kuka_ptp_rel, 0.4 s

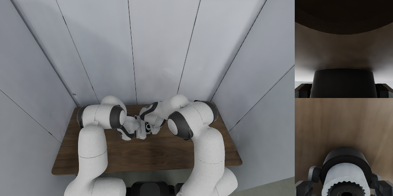R joints 18 30 7 -127 45 154 105, 480 -11 49, -8 36 -93, -98 -21 0, 76. L joints -1 41 -12 -123 -94 127 27, 477 -4 23, 5 -90 -44, 100 6 0, 70. Camera -89 35 1067, 65 -3 -76, -4 -100 1

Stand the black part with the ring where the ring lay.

R: PTP_REL {A1 -0.47, A2 -6.59, A3 -2.57, A4 -2.39, A5 -3.32, A6 -4.84, A7 2.00}
R: GRIP(77.6)
L: PTP_REL {A1 -0.09, A2 -2.66, A3 -0.51, A4 -1.25, A5 -0.08, A6 0.23, A7 -1.62}
L: GRIP(59.3)
